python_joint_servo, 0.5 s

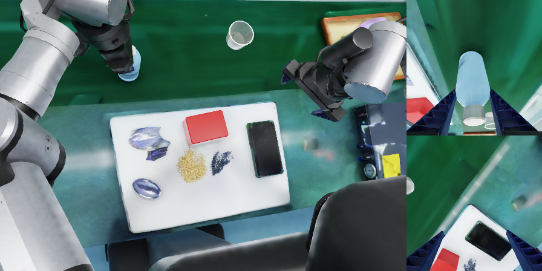R joints -59 -74 54 -117 -74 86 19, 340 -275 135, 11 -14 -98, -77 -64 0, 103. L joints -68 36 -50 -54 82 76 -26, 479 115 67, 0 -26 -96, 100 0 0, 54. Camera 168 185 850, 13 -27 -95, -13 -96 26
right.servo_j([-1.035, -1.286, 0.947, -2.043, -1.292, 1.508, 0.326])
right.gripper.move(0.103)
left.servo_j([-1.182, 0.632, -0.865, -0.950, 1.424, 1.333, -0.455])
left.gripper.move(0.054)

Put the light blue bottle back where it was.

left.servo_j([-1.190, 0.654, -0.872, -1.084, 1.412, 1.366, -0.576])
left.gripper.move(0.013)
